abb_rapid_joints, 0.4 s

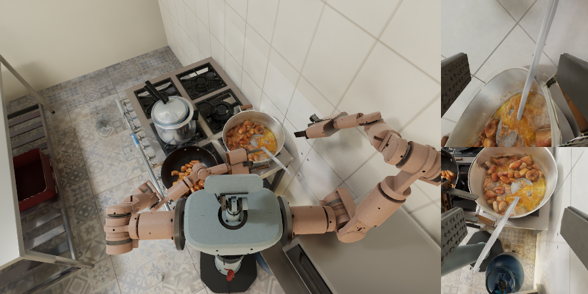R joints 74 82 61 111 47 50 -92, 417 -356 466, 42 38 -83, 55 -83 -10, 82. L joints -115 -90 -37 84 -58 -25 -96, 404 -181 240, 35 -92 -18, -70 -13 -71, 76. Camera -199 32 1391, 51 0 -86, -3 -100 -2
T_ROB_R: MoveAbsJ [73.6,82.1,61.3,110.5,46.6,49.7,-91.9], vmax, fine, tool0;
T_ROB_R: g_MoveTo 82.0;
T_ROB_L: MoveAbsJ [-114.8,-90.2,-36.7,84.3,-58.3,-24.9,-95.7], vmax, fine, tool0;
T_ROB_L: g_MoveTo 75.7;

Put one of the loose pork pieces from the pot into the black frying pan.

T_ROB_L: MoveAbsJ [-118.1,-96.9,-53.9,89.5,-36.2,-60.1,-128.2], vmax, fine, tool0;
T_ROB_L: g_MoveTo 76.3;
